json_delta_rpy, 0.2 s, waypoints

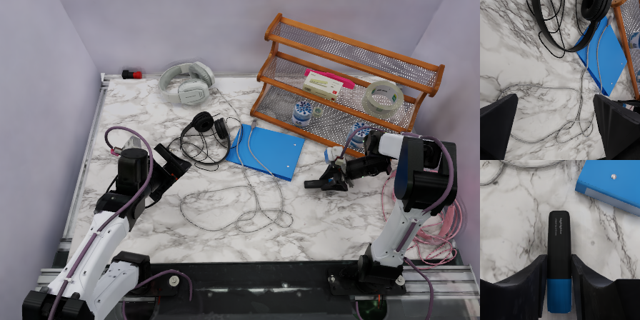R 290 -225 33, -2 85 -53, 100 4 3, 26. L 269 214 139, 77 -23 -60, 31 -69 66, 89. Camera -160 37 961, 50 0 -87, 0 -100 0

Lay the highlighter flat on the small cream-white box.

{"right": {"position": {"x": -0.3, "y": 3.7, "z": 19.6}, "rotation": {"roll": 1.9, "pitch": 1.0, "yaw": -0.9}, "grip": 0.11}, "left": {"rotation": {"roll": 0.0, "pitch": -0.1, "yaw": 0.1}}}
